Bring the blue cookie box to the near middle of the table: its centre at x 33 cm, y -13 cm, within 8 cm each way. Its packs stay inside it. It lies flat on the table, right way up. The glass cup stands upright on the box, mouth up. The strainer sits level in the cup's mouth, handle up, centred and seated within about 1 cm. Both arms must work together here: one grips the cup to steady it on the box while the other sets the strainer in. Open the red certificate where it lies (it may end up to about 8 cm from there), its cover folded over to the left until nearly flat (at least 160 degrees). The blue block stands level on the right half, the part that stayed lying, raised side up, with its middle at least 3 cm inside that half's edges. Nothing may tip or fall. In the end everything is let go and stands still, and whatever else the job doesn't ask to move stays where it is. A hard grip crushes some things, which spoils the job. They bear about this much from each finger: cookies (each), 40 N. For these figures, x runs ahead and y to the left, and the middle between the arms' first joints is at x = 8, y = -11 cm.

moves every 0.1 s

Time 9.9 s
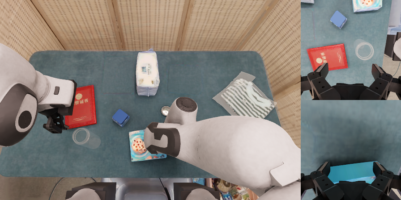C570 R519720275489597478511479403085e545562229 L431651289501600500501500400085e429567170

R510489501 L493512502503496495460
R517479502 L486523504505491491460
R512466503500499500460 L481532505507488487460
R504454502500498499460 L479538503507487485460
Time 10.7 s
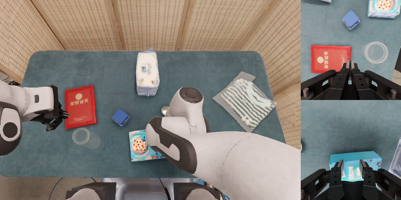C570 R517704280488598482511483402025e550558214 L421663292520597514521509403001e427567170

R466486506501498494467 L488527503504493490500
R464489508500498494483 L487527504503493491500
R463490510501498494495 L487528505504492490500
R459490513501498494500 L484531506505491489499
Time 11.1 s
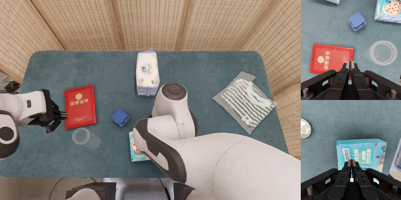C570 R507699283491599485512486402001e549558213 L418669293527594521530512405001e425566172

R465494511500498494500 L487528504503493491499
R463495511500498494500 L487530503503493491499
R461495512500498494499 L488529505504493491499
R457493514500498493499 L487531506505492490499
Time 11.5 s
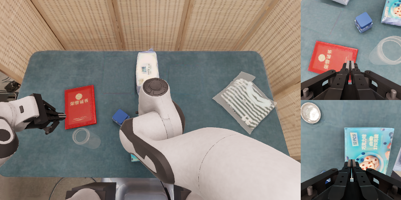C570 R496696287494599488513489401001e546559216 L413675294534590528539513409001e421564176

R464495511500498494499 L489528504503494492499
R462495512500498494499 L488530503503493492499
R461495513500498494499 L487530504503492492499
R457494515501498493499 L485532505504491491499
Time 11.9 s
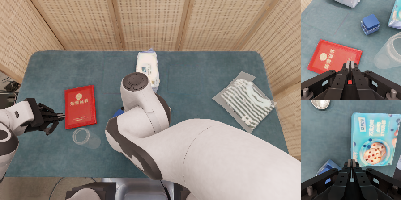C570 R485693291497599490514491401001e543560220 L410681296541584536548514413001e415563182

R464495513501499494499 L487529503503494493499
R461497513501499494499 L486530503502494493499e485493538
R460499514501499493499 L484529504503493493499e486494542
R456500516502498493499 L480531506503491493499
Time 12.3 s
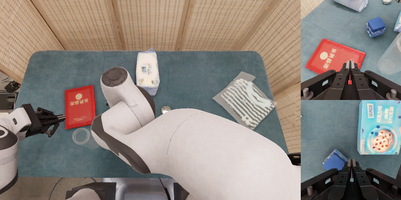C570 R474690295500600493515493401001e540562226 L407688296547577544556513418001e409563188

R463501514501499493499 L481527505501493495499
R461506514501499493499 L480528505501493495499
R461510516502499493499 L479528507502492494499
R456513518503499493499 L478530507503492492499
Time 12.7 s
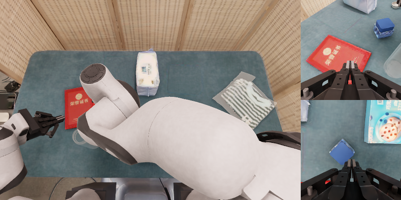C570 R463691299503600495516495401001e535565233 L403695298549570552565510425001e405562199

R454519518503499493499 L476532507503492492499
R455525518503499493499 L473533507503492493499e594509659
R461526516502499493499 L473528509503492496499e597517656
R466532516502499493499 L473526511505491494499e596528659
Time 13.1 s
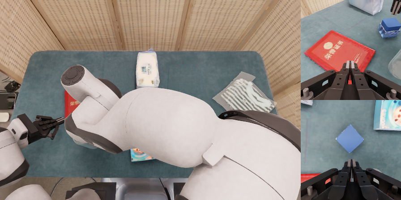C570 R451696303506600497517496402001e527571242 L400703298552565556570505429001e403563214

R469535517503499493499 L471527512507489492499e591539662
R477528515503500494499 L472523510508489493499e591540653
R478529514503500494499 L470526509508488492499e588547657
R480527514504500495499 L470527508508487492499e586552658
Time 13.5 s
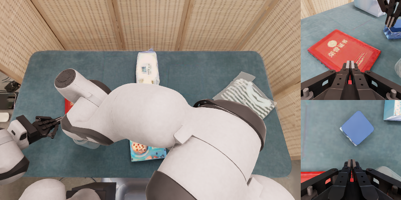C570 R444705305508600498518496402001e521578248 L396706300552560561574503433001e401565222

R484521512504500495499 L473526507507489493499e586553654
R484520511504500495499 L476528506506490493499e583556652
R485518511504500495499 L481528505505492494499e583557649
R486516510504500495499 L487525506504494494499e585557644
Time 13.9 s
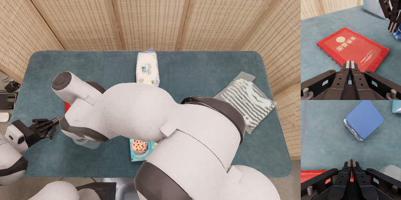C570 R440710307510600499518497402001e517583251 L391711300550555567580501440001e397568229

R489512509503500496499 L492518507504496496499e593552638
R491511508503500496499 L494511508504497497499e601548636
R493509508503500496499 L494507507504497498499e606545635
R494509508504500495499 L494505507504497498499e609544635
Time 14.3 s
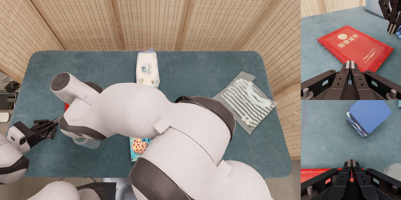C570 R437713308510600499518497402001e514586253 L390714301550553569581499442001e392571231

R494509507504500495499 L494505505504497498499e610544635
R493510506504500495499 L495505505503498499499e611544635
R493510506504500495499 L495505504503498499499e612543634
R495508506503500495499 L496504504503498499499e613542634
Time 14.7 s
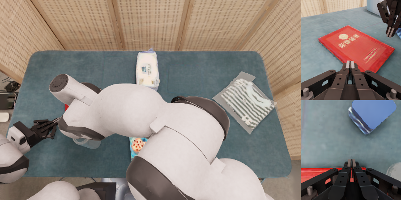C570 R436715309510599500518498402001e513588254 L389715301550552569582499442001e392571231

R497505506503500496499 L496504504503498499499e614542634
R498503506503500496499 L496503504503498499499e614542634
R499502505503500496499 L496503503503499499499e614541634
R499501505503500496499 L497503502e616540633
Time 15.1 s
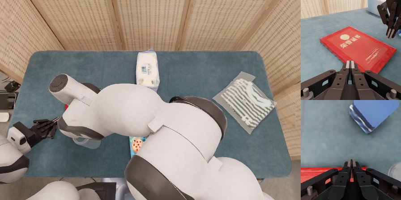C570 R435716309511599500518498402001e512589254 L389715302549550571582499443001e390572231

R500501504503500496499 L498502501e619539633
R499502503503500497499 Le622537632
R499502502502500498499 Le625535632
L501498500e626534632
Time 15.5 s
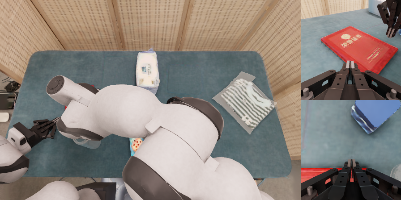C570 R435717310513599502519500402001e511590254 L388716302549549572582500443001e388574232

L501498500e627533632
L501498500e627533632
L501498500e627533632
L501498500e627533632
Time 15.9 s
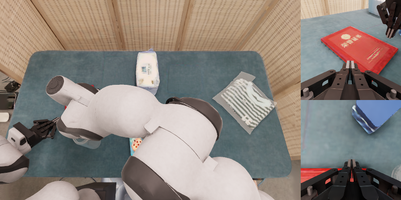C570 R435717310514599503518500402001e511590254 L388716302549549572582500443001e388574232

L501498500e627533632
L501498500e627533632
L501498500e627533632
L501498500e627533632
L501498500e627533632
L501498500e627533632
L501498500e627533632
L501498500e627533632
L501498500e626533631
Le626534631
Le625534631
Le625534631
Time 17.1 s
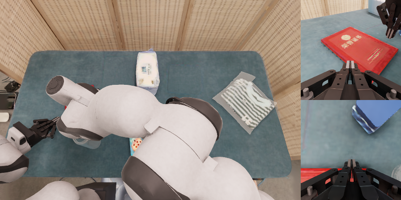C570 R435717311514599503518500402001e511590254 L388715302550549571582500443001e389573232

L501500498e624535632
L501500498e624535632
R500502499 L502503498
R499504500 L503506499499499500499
R499507500 L503508499
R498508500 L503509500e486506492
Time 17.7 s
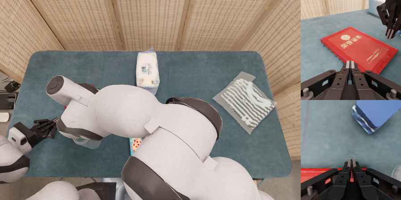C570 R435717311514599503518500402001e511590254 L389716302549549572583499444001e389573231

R498511500 L502511500e481509489
R498513501 L500513500
R498514501 L497514498
R497515502 L497517498
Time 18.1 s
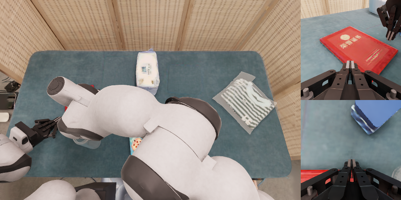C570 R435718310514599502519499402001e510591254 L390716302548550572583499444001e388573229

R496516502 L498519499e469518488
R496515503 L499518500e468519485
R495514504 L498516501
R495513504 L497514500
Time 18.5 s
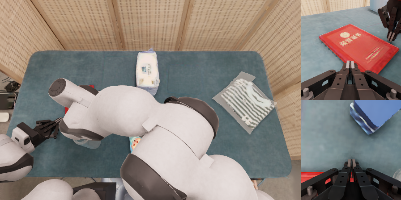C570 R436721309515599501519499402001e510592255 L390718302547551572584499446001e384575226

R495512505 L497513500
R495512505 L497511501e476516488
R495512506 L497510502e477515487
R495512506 L497510502
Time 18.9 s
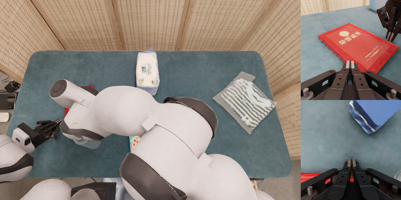C570 R436722309515599501519498402001e509593255 L390719301548551571583500445001e381576224

R495512506 L496509502
R495513506 L498508503
R500500500500500500499 L500500500500500500499
L500500500
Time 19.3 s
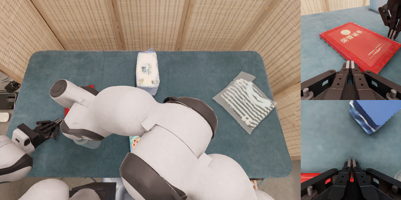C570 R436722309515599501519498402001e509593255 L389721302548550572583500444001e377579223

L500498499
L499497498
L500497498
L501497498
L501497497
L501497497
R497500503 L503497497
R495500507501501501499 L505497498
R492501506 L506497498
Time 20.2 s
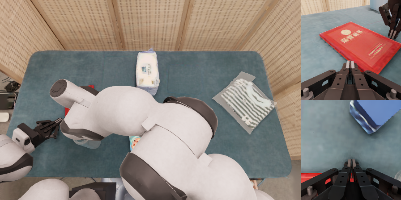C570 R436722309515599501519499402001e509593255 L389721302548550572583500444001e377579222

R490502505 L506498498
R488504503 L506498497e502498496
R487507502 L506498496e501498495
R487509501 L506498496
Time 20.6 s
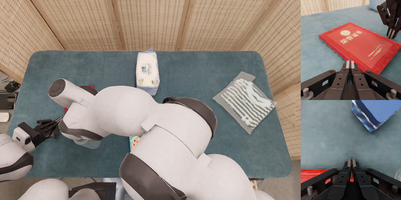C570 R434722310514599502519499402001e509593255 L389720303548551571583501444001e377579222

R489511502 L506499496
R490510502 L506500496
R491509503 L507500497
R488507503 L508501497
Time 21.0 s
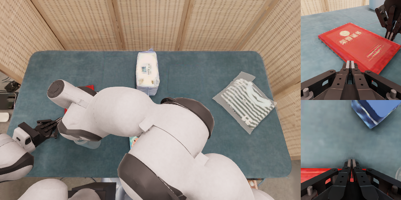C570 R433722309514599502519499402001e508594255 L390720303548551571583501444001e377579221

R486506502 L510501497
R483506501 L511502498
R479505500 L513502498
R480505500 L513502498
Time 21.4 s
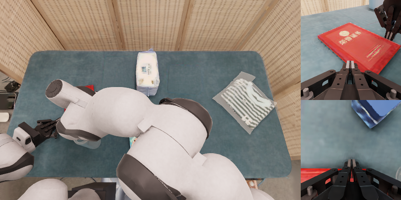C570 R433722309516599502519499402001e507595255 L390720303548551571583501444001e377579221

R480505500 L513502498
R480505500 L514502498
R481505500 L514502498
R481505500 L514502498
R481505500 L514502498
R481505500 L514502498
R481505500 L514502498
R482501499 L514502498
R482496499 L514502498
R482489497500501505499 L514502498
R481482496500501507499 L514502498
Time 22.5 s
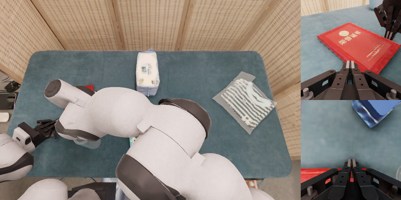C570 R432722310516599502519499402001e508595255 L389720303548551572583501444001e377579221

R480477494498501514499 L514502498
R480474492496501521499 L515502498
R479473489494500528499 L516502499
R479472488494499531499 L518502499
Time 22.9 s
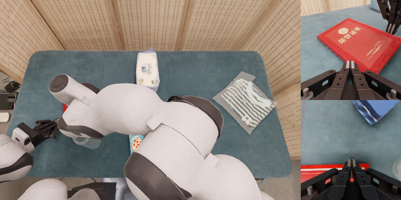C570 R431717310505600501518500402001e511591255 L388720303547551572583502445001e377579221

R474469488494499532499 L519502499
R469465488494500532499 L519502499
R461460490494500531499 L520502499
R453456491495500530499 L520502499
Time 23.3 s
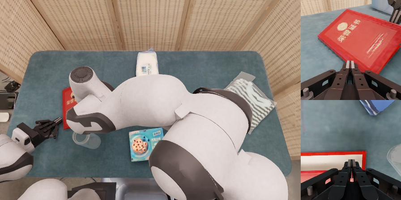C570 R427707310475597495518499402001e523585258 L388720303546551572584502445001e377579221

R441454491496500525499 L510491497
R435454491497499518499 L499480495
R434464490498499511499 L482466491
R432471492498500507499 L468453486
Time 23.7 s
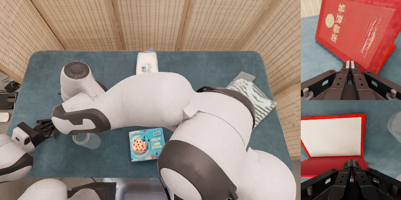C570 R411694307460591494519502402001e524584257 L389717303549550572583501444001e379577220

R433485491497501504499 L458443480
R434496492496501503499 L454439476e559460485
R442506496497501502499 L461445476e555466488
R449511500498501501499 L469452478
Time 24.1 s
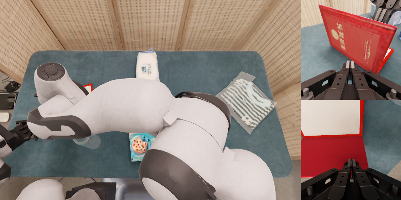C570 R394689302458590492520501402001e516588256 L376703298548549573583502444001e390569216

R465512505 L483468485
R479510508 L494480490
R505509517499507497540 L491498492
R527510523498512494540 L484511491
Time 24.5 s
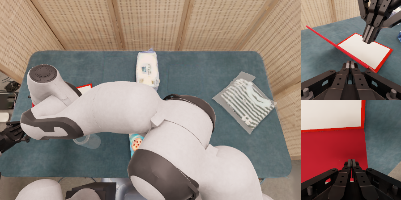C570 R389692302458590492517499402008e512592257 L372699295547551572583503444001e394567214

R547511530498517491540 L476521490
R562511531498519489540 L469529491499499497499
R572510527498521488540 L467538493500499496499
R578508523497522487540 L468544495501499496499
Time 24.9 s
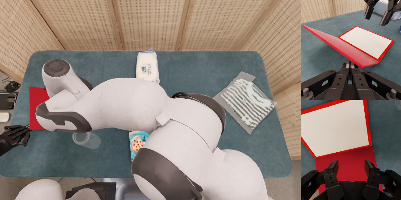C570 R404697313466594497499496400059e515589256 L366706292547552571583501444001e385571212

R580507514497523487532 L472545495501499497499e443544480
R580507507497523487519 L476543494e449543479
R579508498497523487507 L477530489
R579508491497523487500 L476517483
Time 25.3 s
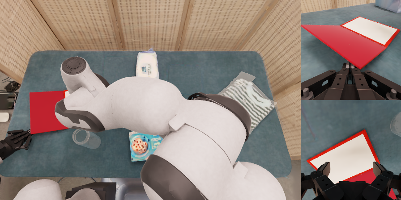C570 R427700317478598500475495403085e520582252 L360718289548551571583500444001e372581207

R575508484497522488500 L473505476
R571507479498521488500 L472498470
R563505477499518489500 L475485471e507495480
R557504476499516490500 L479474474e513489481
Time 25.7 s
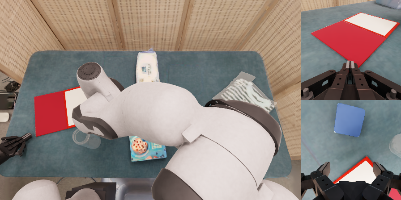C570 R444703313488599500457495410085e524576247 L354720283547551572583501445001e370584203

R549503478499514491500 L485465480
R544502481499513492500 L490460485
R537502485500511493500 L495467489498501498499
R531501487500509494500 L500476492496502498499
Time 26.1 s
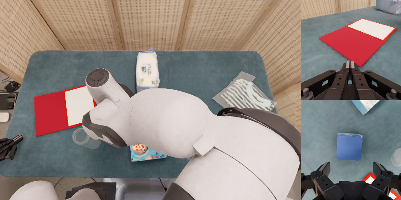C570 R458705307496600499444497417085e527572242 L349712280547549574584503445001e374581198

R524500490500507495500 L503484493496502498499
R519500492500505496500 L504489493496501498499
R512499495501503497500 L504492492497501498499
R508498496501502498500 L504492492497501498499
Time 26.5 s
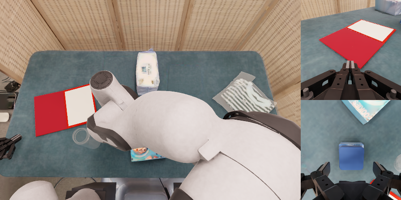C570 R463706305499600499440498420085e528570241 L350710280548549573583502444001e375580199

R505498497 L504493492497501499499
R504498498 L502494492
R503498499 L502497494
R503498499 L501499496
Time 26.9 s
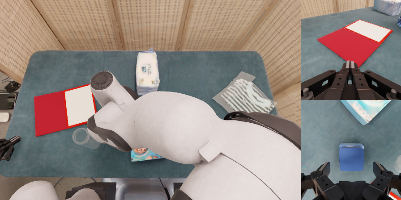C570 R464706305500600499440499420085e528570240 L350708278548550572583500444001e377578199

R503498499
R502498499 L500502501
R501499499 L499502502
L499502502
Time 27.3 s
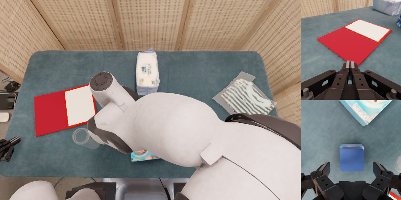C570 R464705305500600500440500420085e529570240 L351708277548551571583500444001e378577200

L499502502
L499502502
L499502502
L499502502
L499502502
L499502502
L499502502
L499502502
L498501502
L498501502
L497501501
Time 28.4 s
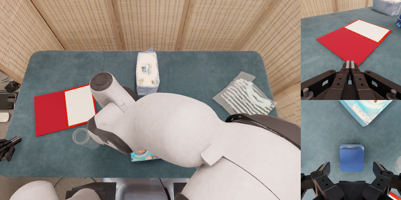C570 R464705305500600500440500420085e529570239 L351709278549550571583500444001e378577200

L497500501
L497500501
L498500501
hold
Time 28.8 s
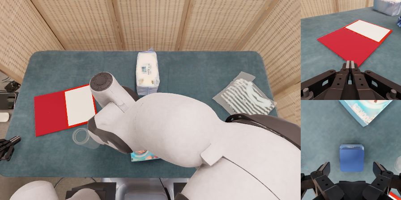C570 R464705305500600500440500420085e529570239 L350709278548550572583500444001e377578199

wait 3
R500510500
R499520499
R499527499
R498532501
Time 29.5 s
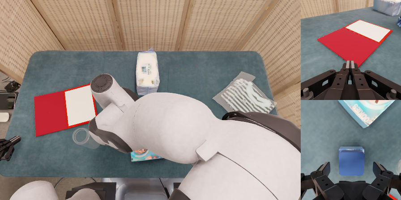C570 R465709304502600499440500420085e527571241 L350709278548550572583500444001e377578200

R497531502
R497528503
R496522504
R495518505502501502500
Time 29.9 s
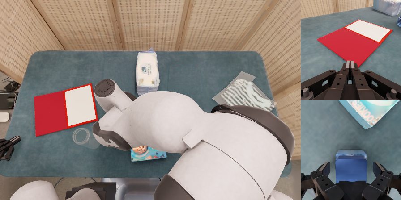C570 R466717303502600498440500420085e525574245 L350709278548550572583501444001e377578200

R495513505502501502500
R495511505502501502500
R495508505
R495505505
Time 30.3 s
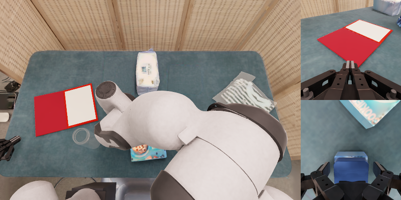C570 R466719303502600498440500420085e524575246 L350709278548550572583501444001e377578200

R495504505
R495503506
R495503506
R495503506
R496503504
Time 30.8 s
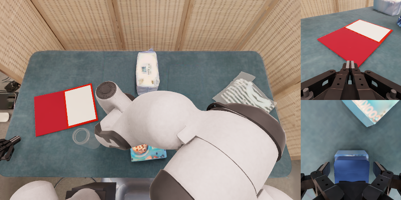C570 R465719304501600499439500421085e524576246 L350709278548550572583501444001e377578200

R497503503
R498502502
hold
hold
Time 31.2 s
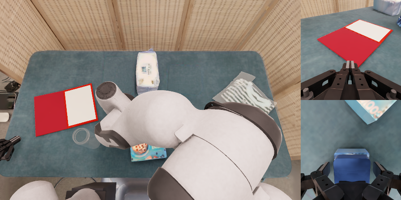C570 R464720305500600500439500421085e523576247 L350709278548550572583501444001e377578200

hold
hold
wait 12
R501499499500500500460
R501499499500500500460
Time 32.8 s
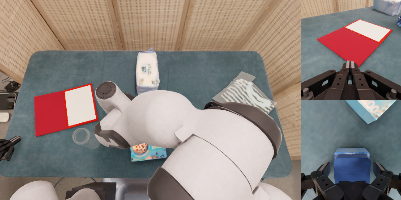C570 R464720305500600500439500421077e523576247 L350709278548550572583500444001e377578200

R501499499500500500460
R501499499500500500460
R501499499500500500460
R501499499500500500460
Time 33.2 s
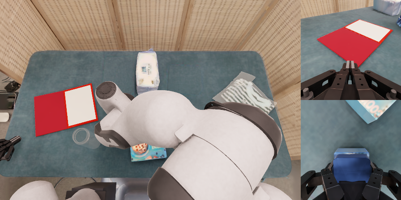C570 R464720305500600500439500421060e523576247 L350709278548550572583500444001e377578200

R501499499500500500460
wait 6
R499483500
R498466500
R480462506
